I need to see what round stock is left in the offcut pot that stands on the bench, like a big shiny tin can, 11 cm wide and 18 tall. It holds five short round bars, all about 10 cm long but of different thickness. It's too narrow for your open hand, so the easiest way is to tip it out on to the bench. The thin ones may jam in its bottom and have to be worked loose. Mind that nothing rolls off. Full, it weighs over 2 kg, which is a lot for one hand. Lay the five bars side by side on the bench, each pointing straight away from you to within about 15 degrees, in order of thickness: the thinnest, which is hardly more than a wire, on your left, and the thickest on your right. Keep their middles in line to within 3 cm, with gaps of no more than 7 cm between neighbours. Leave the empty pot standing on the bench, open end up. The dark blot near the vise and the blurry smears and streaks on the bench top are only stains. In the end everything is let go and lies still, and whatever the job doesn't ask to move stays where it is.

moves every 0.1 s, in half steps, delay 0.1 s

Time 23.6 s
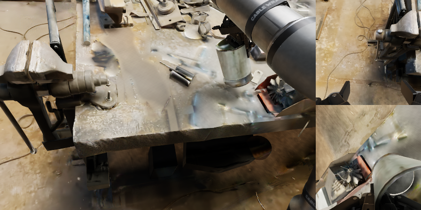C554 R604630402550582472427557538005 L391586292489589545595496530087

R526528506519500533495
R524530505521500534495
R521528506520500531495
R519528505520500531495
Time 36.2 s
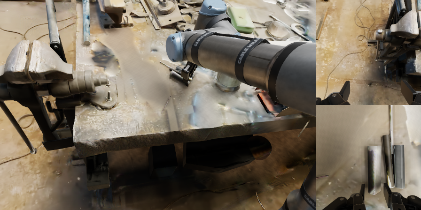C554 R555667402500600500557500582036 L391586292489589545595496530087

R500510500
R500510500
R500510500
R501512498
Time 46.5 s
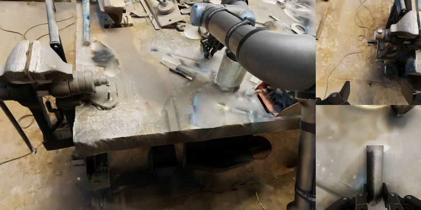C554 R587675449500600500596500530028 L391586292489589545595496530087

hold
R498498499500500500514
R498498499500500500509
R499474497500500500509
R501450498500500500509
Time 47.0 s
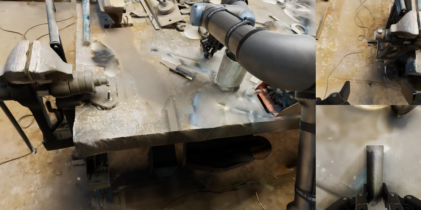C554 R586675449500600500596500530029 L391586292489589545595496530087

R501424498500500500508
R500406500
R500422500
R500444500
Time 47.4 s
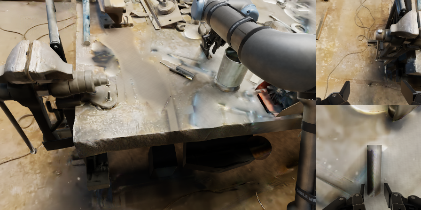C554 R586668449500600499596500530037 L391586292489589545595496530087

R500466500
R500482500
R500490500
hold
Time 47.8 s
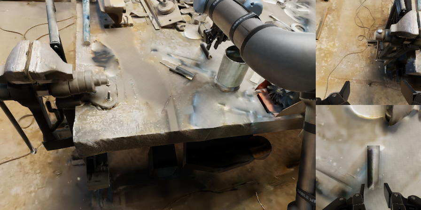C554 R586662449500600500596500530037 L391586292489589545595496530087

hold
R500506500
R500506500
R500506500
R501506498
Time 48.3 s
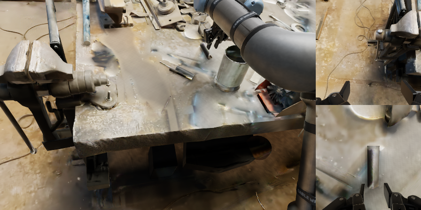C554 R586662449500600500596500530037 L391586292489589545595496530087

R501506498
R501504498
hold
hold
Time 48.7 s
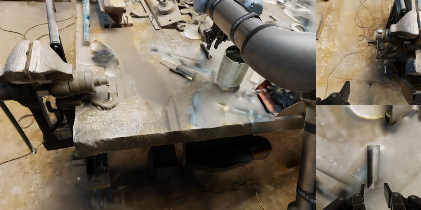C554 R586662449500600500596500530037 L391586292489589545595496530087

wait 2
R490500494500494500500
R462504477500480500500
R423510449500458500500
R385514415502434501500
R357520382502412501500
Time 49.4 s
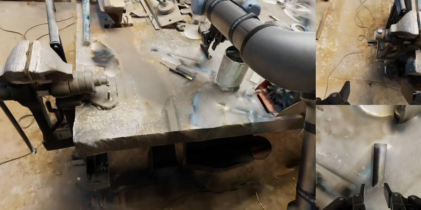C554 R581663445500600499592500540037 L391586292489589545595496530087

R346526356500400500500
R350528345500398500500
R371528351500406500500
R404522377500426500500
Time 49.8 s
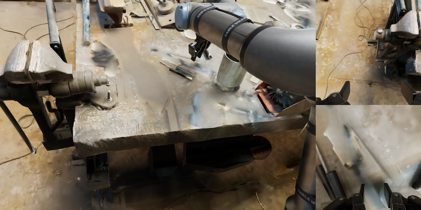C554 R565666431500600499572500569037 L391586292489589545595496530087

R438514416500450500500
R464506449502470501500
R482502474502484501500
R490500487502492501500
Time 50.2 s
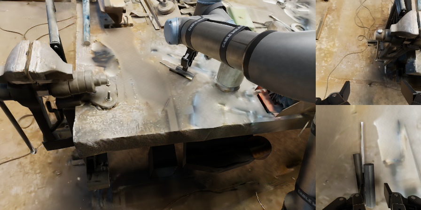C554 R556669419500600499553500585037 L391586292489589545595496530087

R496498494
R497498497
hold
hold
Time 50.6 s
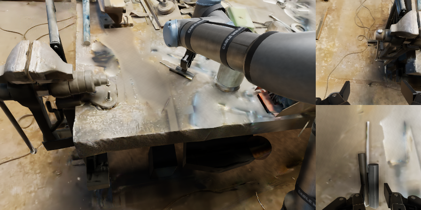C554 R555669417500600500551500586037 L391586292489589545595496530087

hold
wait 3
R502510501500500500491
R502518501500498500491
R502522501500498500491
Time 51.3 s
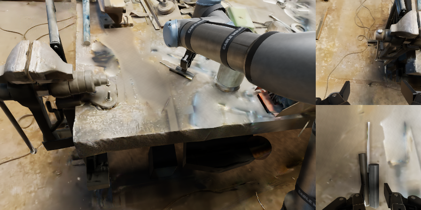C554 R555669418500600500551500586037 L391586292489589545595496530087

R501524498
R501520498
R505514504
R508510512
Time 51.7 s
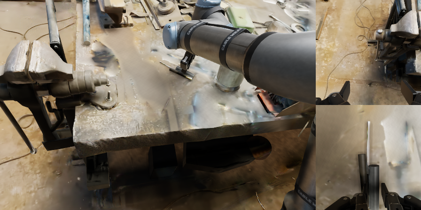C554 R555670418500600501550500586028 L391586292489589545595496530087

R511508515
R514504520
R514504518
R512504518
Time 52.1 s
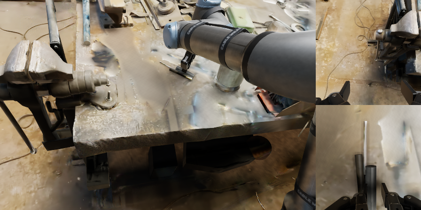C554 R555671419500600501550500586028 L391586292489589545595496530087

R513504516
R510504513
R508506507
R504506501
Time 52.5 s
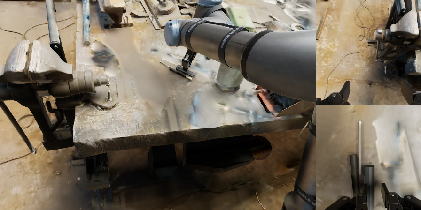C554 R557671421500600501550500587028 L391586292489589545595496530087

R500506496
R499506491
R498506489
R496506488
R497506490
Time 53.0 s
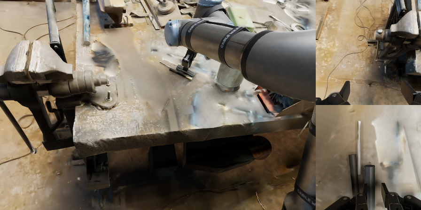C554 R557671421500600501550500586028 L391586292489589545595496530087

R498502495
R499502497
R499504497
R499506497
R498508499
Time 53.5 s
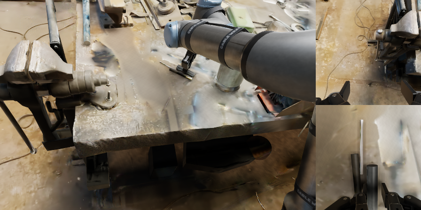C554 R556672420500600500550500586028 L391586292489589545595496530087

R500508500
R500510500
R500510500
R500512500
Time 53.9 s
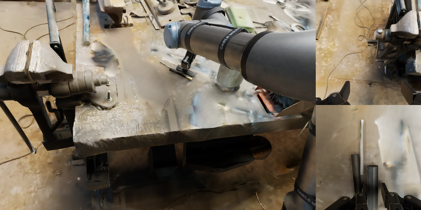C554 R556672420500600501550500586028 L391586292489589545595496530087

R500514500
R500514500
R500512500
R501510498
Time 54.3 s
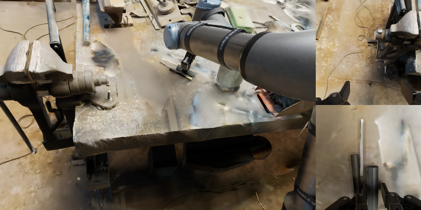C554 R556673420500600501550500586028 L391586292489589545595496530087

R501508498
R501506498
R500506500
R500504500
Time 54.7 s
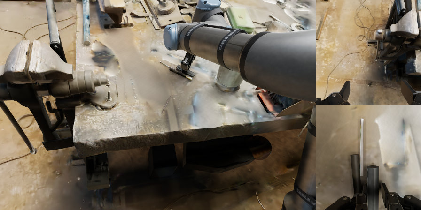C554 R556674420500600500550500586028 L391586292489589545595496530087

hold
hold
hold
R500498500500500500472
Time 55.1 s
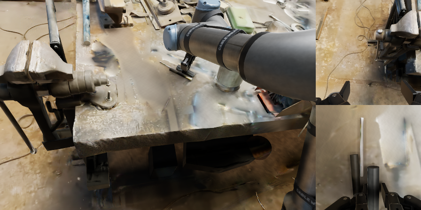C554 R556674420500600500550500586028 L391586292489589545595496530087

R500498500500500500472
R500498500500500500472
hold
R500498500500500500480
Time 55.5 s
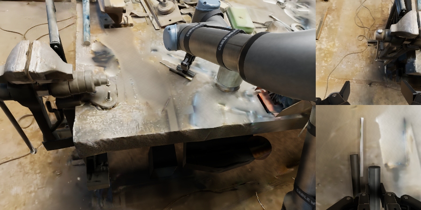C554 R556674420500600500550500586020 L391586292489589545595496530087

R500498500500500500480
R500498500500500500480
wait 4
R501474503
R501450503
R499426502
R500412500
R500428500
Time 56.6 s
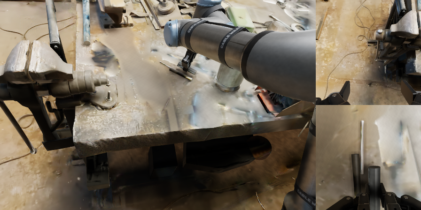C554 R556668420500600500550500586021 L391586292489589545595496530087

R500450500
R500472500
R500486500
R500494500
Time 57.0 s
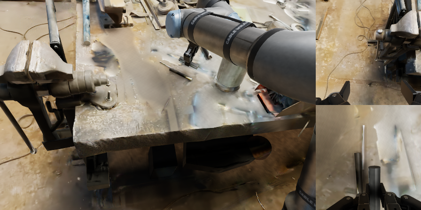C554 R556662420500600500550500586021 L391586292489589545595496530087

hold
hold
hold
hold
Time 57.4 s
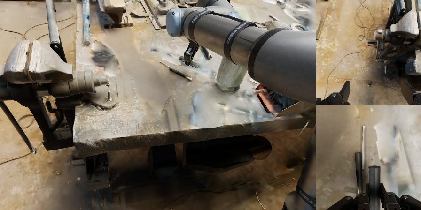C554 R556662420500600500550500586021 L391586292489589545595496530087

R503504508500504500490
R510508530500518500490
R521514562500536500490
R538524596498558499490
R552534625498576499490
R566542644498590499490
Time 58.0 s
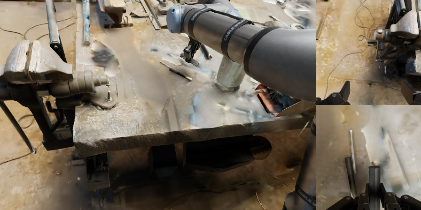C554 R559663428500600500564500577021 L391586292489589545595496530087

R576550647500596500490
R581554639500594500490
R577552618500584500490
R564544589500566500490
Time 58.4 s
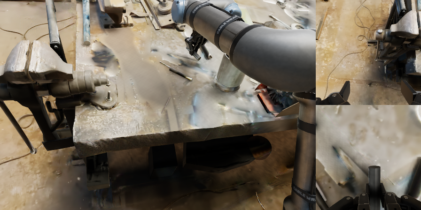C554 R567668446500600500588500547021 L391586292489589545595496530087

R544532558498544499490
R528522532498526499490
R517514517498514499490
R510510508500506500490
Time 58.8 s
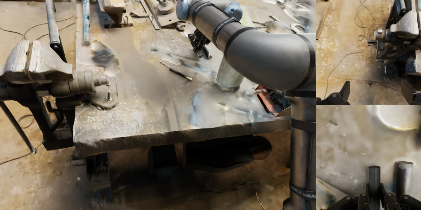C554 R572671453500600500595500531021 L391586292489589545595496530087

R507508503
R504506501
R504506501
R503506499
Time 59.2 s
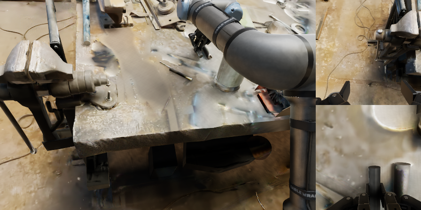C554 R572671453500600500596500530021 L391586292489589545595496530087

R501504498
hold
hold
hold
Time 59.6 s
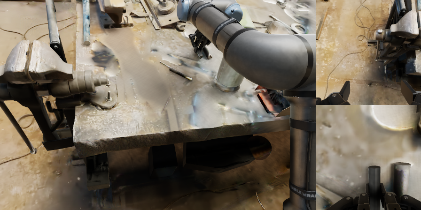C554 R573672453500600500596500529021 L391586292489589545595496530087

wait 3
R500500500
R500502500
R500504500
R500504500
R499506502
R499508502
R500508500
R500510500
R500512500
R500510500
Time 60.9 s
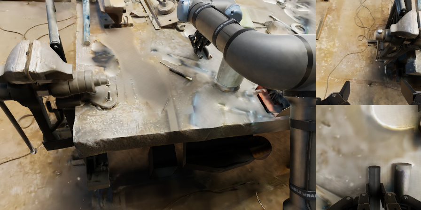C554 R573673453500600500596500530021 L391586292489589545595496530087

R500508500
R500506500
R500506500
R500504500
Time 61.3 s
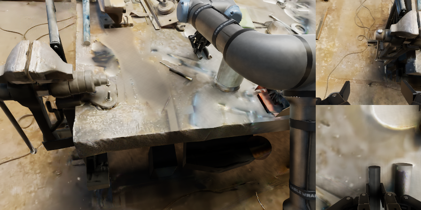C554 R573674453500600500596500530021 L391586292489589545595496530087

hold
hold
hold
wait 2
R500498500500500500514
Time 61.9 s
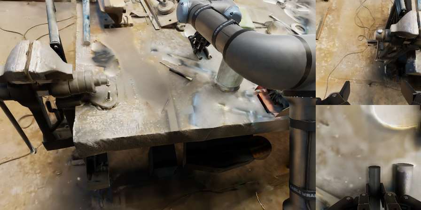C554 R573674453500600500596500530021 L391586292489589545595496530087

R500498500500500500508
R500474500500500500508
R500450500500500500508
R500424500500500500506
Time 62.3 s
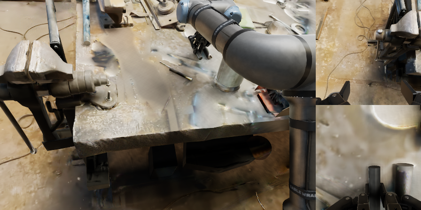C554 R573674453500600500596500530027 L391586292489589545595496530087

R499404502
R500420500
R500442500
R500464500
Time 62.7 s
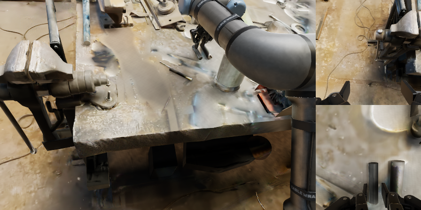C554 R573665453500600500596500530029 L391586292489589545595496530087

R500480500
R500488500
R499492502
R499496502
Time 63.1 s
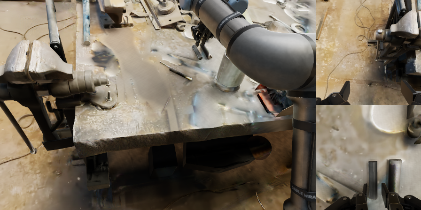C554 R573662453500600500596500530029 L391586292489589545595496530087

hold
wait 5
R492504493500496500500
R476508474498482499500
R451514444498462499500
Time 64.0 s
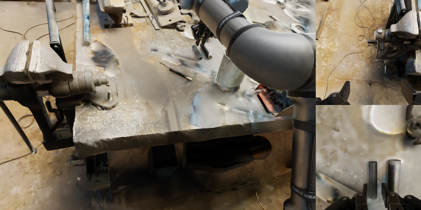C554 R572662453500600500595500530029 L391586292489589545595496530087

R426516409500438500500
R407522374500418500500
R399528345500404500500
R401534324500398500500
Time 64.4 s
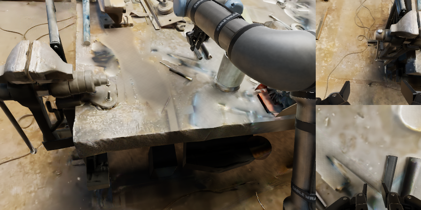C554 R563664441500600500584500554029 L391586292489589545595496530087

R413536320500400500500
R430534333500410500500
R451526367500430500500
R469518409500454500500
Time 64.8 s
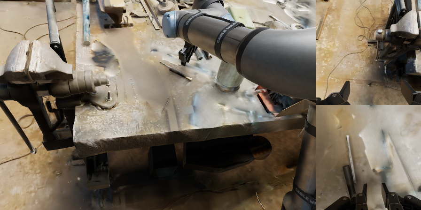C554 R553669421500600500556500583029 L391586292489589545595496530087

R482510446500472500500
R492504471500486500500
R497502486500492500500
R498500493
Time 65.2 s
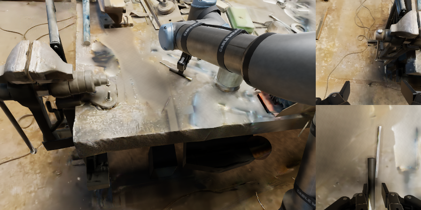C554 R551670415500600500547500588029 L391586292489589545595496530087

hold
hold
hold
hold
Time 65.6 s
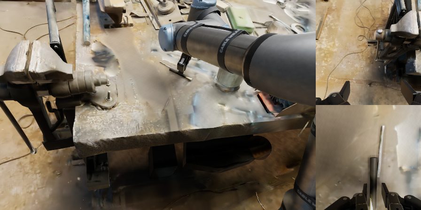C554 R551670414500600500545500589029 L391586292489589545595496530087

hold
R502504501
R500508500
R500510500
R500512500
R500514500500502500500
R500516500
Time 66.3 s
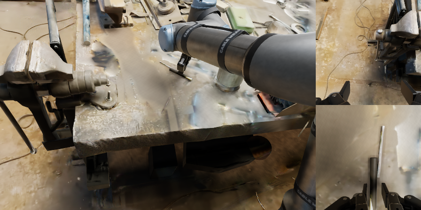C554 R551670414500600500545500589029 L391586292489589545595496530087

R500516500
R500514500
R501514498
R501514498
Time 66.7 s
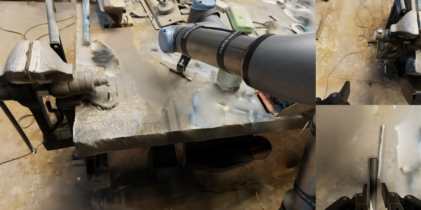C554 R551671414500600500546500589029 L391586292489589545595496530087

R501514498
R501514498
R500514500
R500514500498502499500
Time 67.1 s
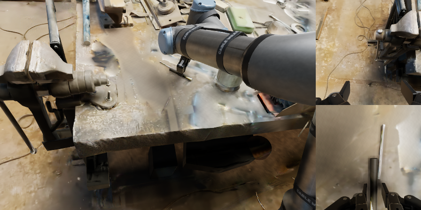C554 R551672414500600500546500589029 L391586292489589545595496530087

R500514500
R500514500
R500510500
R500508500
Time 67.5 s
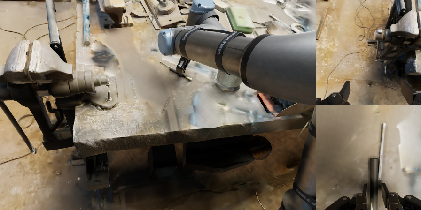C554 R551674414500600500546500589029 L391586292489589545595496530087

R500506500
R500504500
R500504500
hold
hold
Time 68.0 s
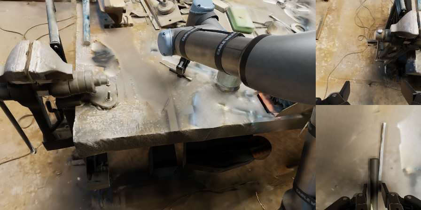C554 R551674414500600500547500589029 L391586292489589545595496530087

R500500500500500500471
R500500500500500500471
R500500500502500501471
hold
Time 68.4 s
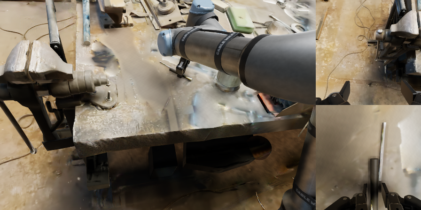C554 R551675414500600499547500588018 L391586292489589545595496530087

R500500500500500500483
R500500500500500500486
R501500498500500500486
R501500498500500500486
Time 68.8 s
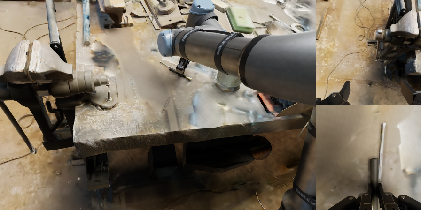C554 R551675414500600500547500588014 L391586292489589545595496530087

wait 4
R501474498
R500450500
R500426500
R499406504
R499424502
R499444502
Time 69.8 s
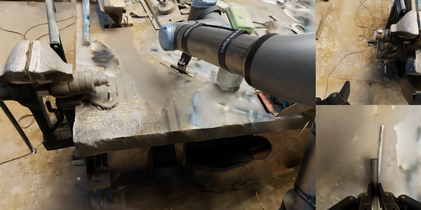C554 R551668414500600500547500588014 L391586292489589545595496530087

R499466502
R499480502
R499488502
R499492502
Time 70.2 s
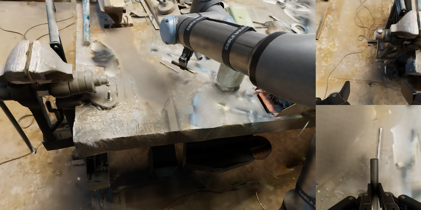C554 R551663414500600500547500588014 L391586292489589545595496530087

R499494502
hold
hold
hold
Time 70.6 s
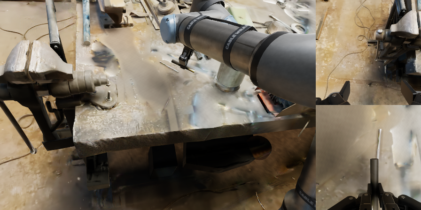C554 R551662414500600500547500588014 L391586292489589545595496530087

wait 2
R502502507500506500490
R506506530500520500490
R513512565500540500490
R526522600498562499490
R539532631498580499490
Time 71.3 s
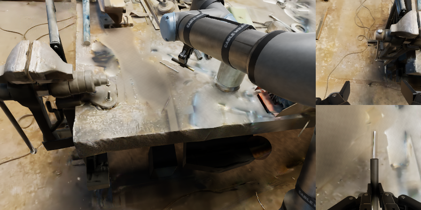C554 R551662418500600501553500585014 L391586292489589545595496530087

R551540651498594499490
R560548656498600499490
R565552648500598500490
R562550627500588500490
